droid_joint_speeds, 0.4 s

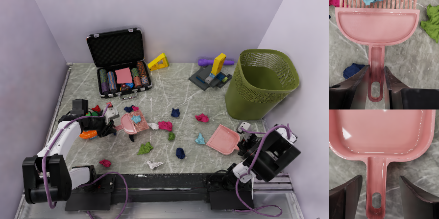R joints -52 80 38 -60 -34 -108, 153 -390 41, 35 47 -81, 79 -61 -1, 56. L joints 4 67 37 -36 46 58, 236 218 100, 33 -70 -63, -90 -43 1, 21. Camera -180 9 947, 52 -3 -85, -2 -100 3

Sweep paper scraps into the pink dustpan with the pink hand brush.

[-0.01, -0.08, -0.12, 0.11, -0.03, 0.11, 0.82, 0.00, 0.00, 0.00, 0.00, 0.00, 0.00, 1.00]
